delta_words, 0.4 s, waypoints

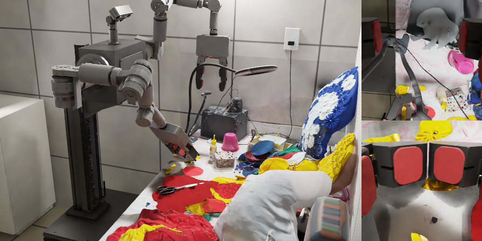R 37 883 1865, 41 79 47, 76 0 -66, 1. L 168 601 2187, -2 100 -3, 95 1 -31, 106. Camera 890, 0 34 94, 100 0 0

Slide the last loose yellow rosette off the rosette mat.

R left 4 up 24 away 1 tipaway 0 close 1 L tipaway 0
